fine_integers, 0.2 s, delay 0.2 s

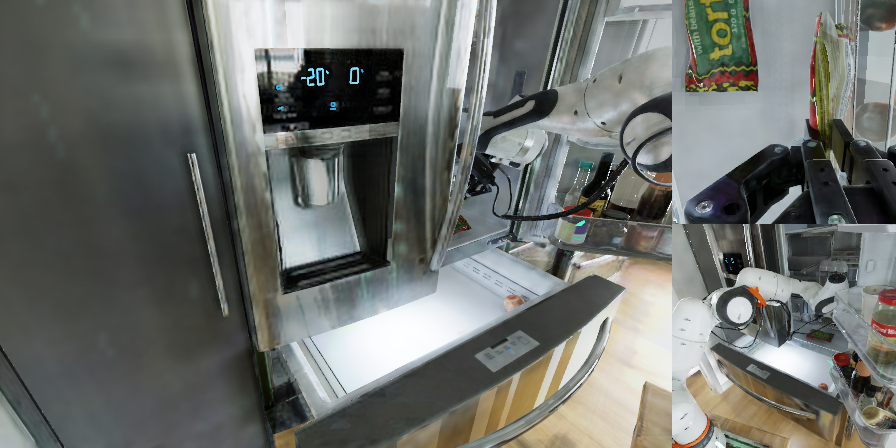R 700 -453 363, 45 -11 -89, 84 -29 46, 15. Camera 268 547 747, 65 -63 -43, -70 -71 -2
70036,-45273,36256,22302,16048,4337,1490

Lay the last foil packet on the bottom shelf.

71983,-46328,31252,22316,16075,4311,1
